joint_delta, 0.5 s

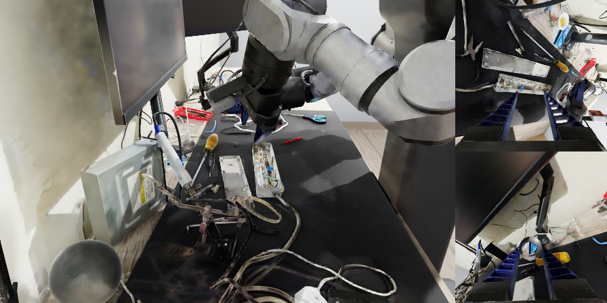R joints 8 -27 22 -100 -47 -11 -81, 433 -185 124, 97 24 -8, 14 -79 -59, 44. L joints -31 33 -25 -118 51 89 8, 351 49 142, 22 -41 -88, 45 -76 47, 58. Camera 337 750 406, 8 -91 -41, -100 -9 -1

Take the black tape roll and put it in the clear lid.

R468588339496557737434456 L512539406446392504477501
